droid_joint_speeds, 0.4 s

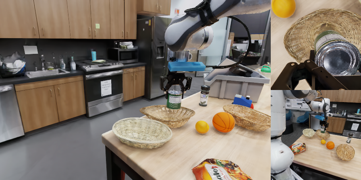R joints -5 11 7 -109 -1 121 24, 605 19 135, -1 0 -100, 37 93 0, 68. Camera 65 494 398, 85 -43 -31, -45 -89 1

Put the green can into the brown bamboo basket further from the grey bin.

[0.00, -0.01, 0.00, -0.01, 0.00, 0.00, 0.00, 0.69]
